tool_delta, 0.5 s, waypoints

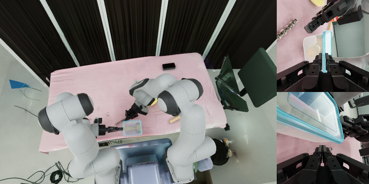R -118 1203 415, -62 56 -55, -64 -76 -6, 1. L -158 1173 335, 96 26 12, 27 -95 -14, 7. Camera 1243, -2 88 48, 100 2 0

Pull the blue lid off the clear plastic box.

R504492509500503499499 L507516496501510526493
